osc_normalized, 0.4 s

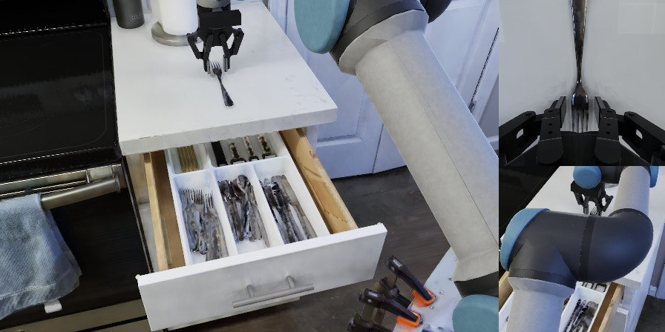R 799 -332 31, 0 1 -100, 69 72 1, 35. Camera 199 470 584, 40 -63 -66, -85 -53 0

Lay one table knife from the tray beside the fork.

[-0.045, 0.047, 0.388, 0.000, 0.000, 0.000, 0.46]
